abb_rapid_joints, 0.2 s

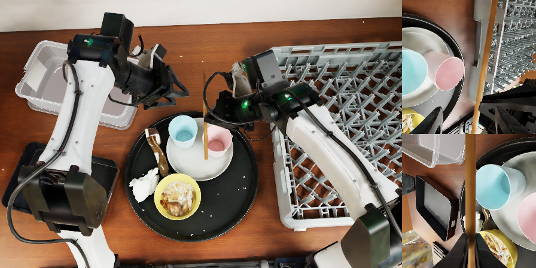R joints 23 96 81 -46 -35 37, 339 -3 204, 15 69 -71, -1 -72 -70, 7. L joints -9 114 113 -79 44 -18, 383 68 233, -1 -70 -71, 7 -71 70, 43. Camera 33 28 902, 36 -1 -93, -4 -100 0
T_ROB_R: MoveAbsJ [22.6,96.2,81.1,-46.1,-34.7,36.6], vmax, fine, tool0;
T_ROB_R: g_MoveTo 6.7;
T_ROB_L: MoveAbsJ [-8.9,114.1,112.7,-79.0,43.9,-17.7], vmax, fine, tool0;
T_ROB_L: g_MoveTo 43.3;

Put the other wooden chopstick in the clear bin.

T_ROB_R: MoveAbsJ [23.9,96.0,79.0,-44.9,-34.9,37.7], vmax, fine, tool0;
T_ROB_R: g_MoveTo 3.3;
T_ROB_L: g_MoveTo 44.2;
